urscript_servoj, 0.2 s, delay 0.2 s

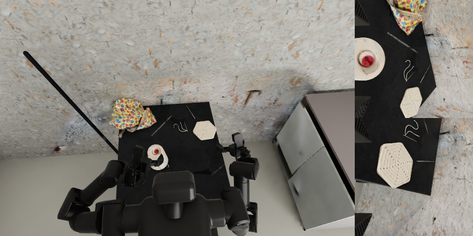R joints 5 -15 -21 -138 11 73 49, 477 -340 134, 77 23 -60, 28 -96 -1, 108. L joints -16 53 -14 -151 113 53 72, 383 104 237, 73 -29 -62, -37 -93 0, 108. Camera -164 -20 1360, 56 -2 -83, -7 -100 -2
servoj([0.0881, -0.2544, -0.3610, -2.4110, 0.1930, 1.2806, 0.8578]) # right
rq_move(0) # right
servoj([-0.2747, 0.9298, -0.2411, -2.6393, 1.9669, 0.9191, 1.2551]) # left
rq_move(0) # left

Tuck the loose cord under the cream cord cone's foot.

halt
